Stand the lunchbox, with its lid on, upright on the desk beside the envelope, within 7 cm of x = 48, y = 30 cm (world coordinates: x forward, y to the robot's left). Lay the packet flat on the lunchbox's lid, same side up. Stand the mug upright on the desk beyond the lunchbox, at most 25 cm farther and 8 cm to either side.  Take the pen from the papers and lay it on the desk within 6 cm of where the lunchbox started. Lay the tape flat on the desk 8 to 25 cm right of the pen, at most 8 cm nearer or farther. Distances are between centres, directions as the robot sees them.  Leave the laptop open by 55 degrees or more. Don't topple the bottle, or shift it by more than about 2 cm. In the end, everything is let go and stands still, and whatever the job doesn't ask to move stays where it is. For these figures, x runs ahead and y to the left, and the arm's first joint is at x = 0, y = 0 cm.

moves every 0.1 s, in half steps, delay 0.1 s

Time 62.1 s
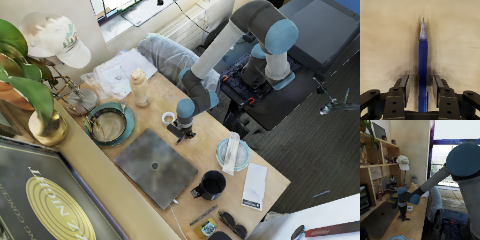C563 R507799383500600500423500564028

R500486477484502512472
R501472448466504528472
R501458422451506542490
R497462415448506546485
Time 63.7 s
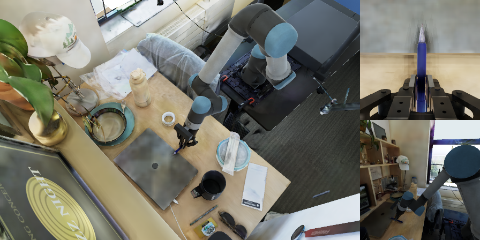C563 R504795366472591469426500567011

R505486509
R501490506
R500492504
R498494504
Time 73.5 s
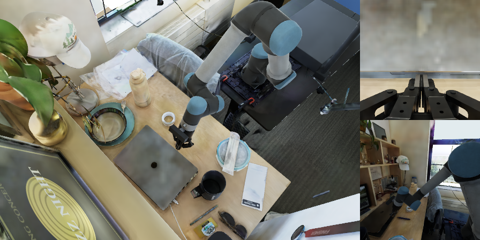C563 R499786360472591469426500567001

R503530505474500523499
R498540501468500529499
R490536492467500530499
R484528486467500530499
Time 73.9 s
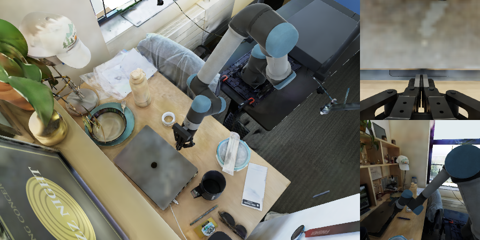C563 R499789360463584459426500567001

R485508488474500523499
R489488493481500519499
R493470497487500513499
R496458500489500509499
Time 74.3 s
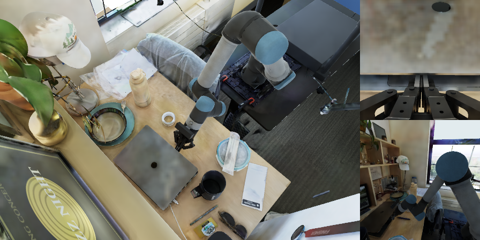C563 R497789358455575451426500567001

R495442499491500508499
R490424495489500509499
R483410487489502509499
R478402483489502509499
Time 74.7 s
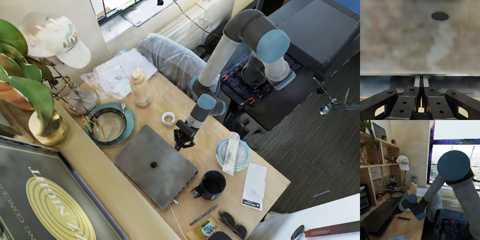C563 R497783357453572448426500567001

R471398476489502509499
R468396470491500508499
R464398464491500508499
R460398461493500507499
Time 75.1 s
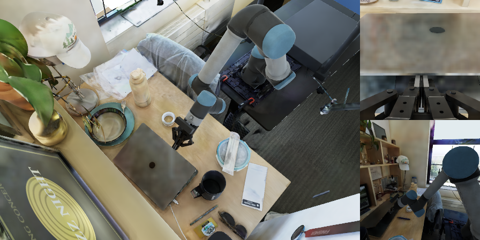C563 R494773354451568446426500568001

R457402456494500506499
R456404454
R453408449
R452412448
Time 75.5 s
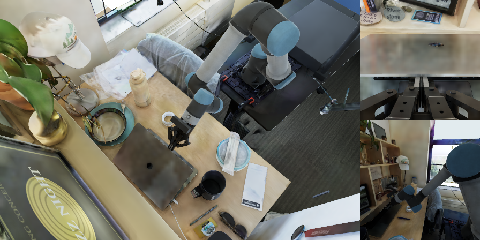C563 R489763349450567445426500568001

R447416444
R446420442
R444424438498500504499
R441430438
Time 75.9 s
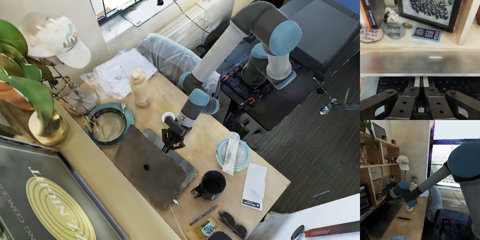C563 R483754342449566445426500568001

R444440438
R446448442
R455458453
R464468464
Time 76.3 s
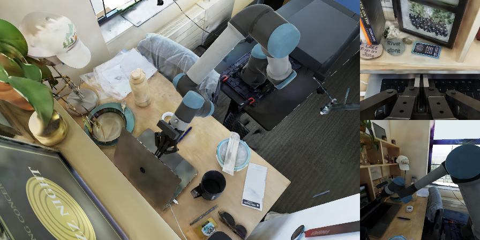C563 R476748335449565444426500568001

R475478475
R484486486
R490490492
R495492496
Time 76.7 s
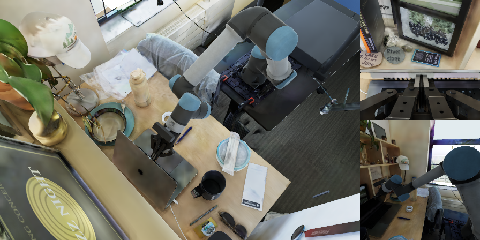C563 R473745332449565444426500568001

R496494498
R497494499
R497496499
hold
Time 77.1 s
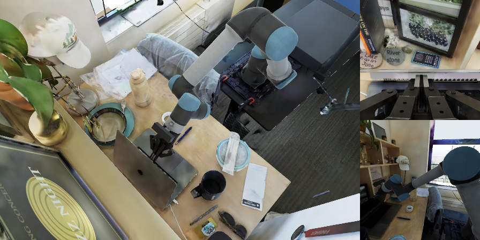C563 R473745332449565444426500568001

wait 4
R508500509
R515500517
R536500539500500500540
R553496559502500499540
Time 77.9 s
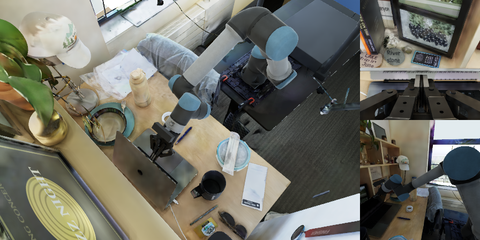C563 R474745333449565444426500568001

R574492583506500494540
R592488601508500490540
R594486604510500489540
R592488601512500488540
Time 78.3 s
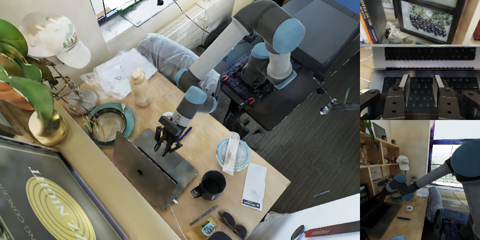C563 R483744342450567446426500568041

R573490582511500491540
R557492563507500493540
R538496543506500494533
R524498528502500496520
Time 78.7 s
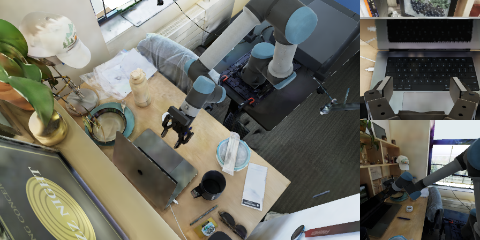C563 R491742351452571448426500568079

R513500518502500499506
R509500511
R505500509
R504500507
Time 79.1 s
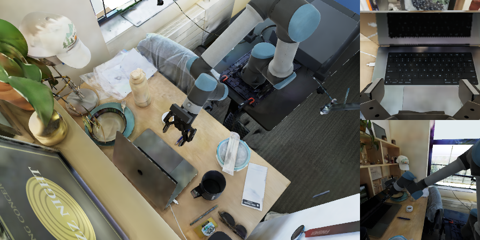C563 R492742353453572449426500568085

R503500505
hold
hold
hold
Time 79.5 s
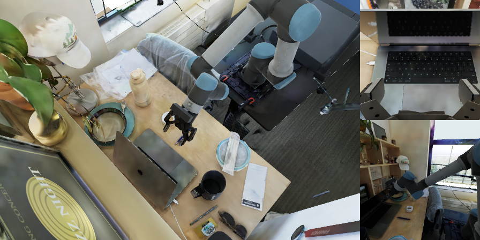C563 R493742353453572449426500568085

hold
hold
hold
hold
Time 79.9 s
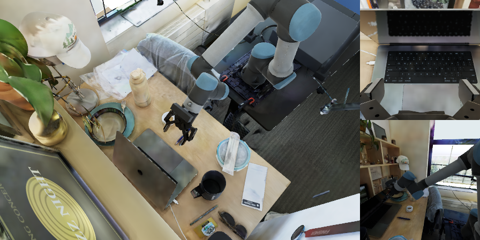C563 R493742354453572449426500568085

hold
hold
hold
hold
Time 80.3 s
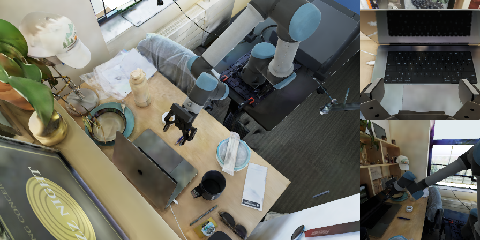C563 R493742354453572449426500568085

hold
hold
hold
hold
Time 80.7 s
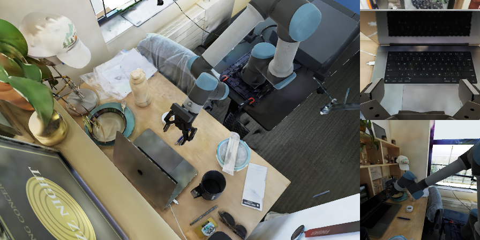C563 R493742354453572449426500568085

done
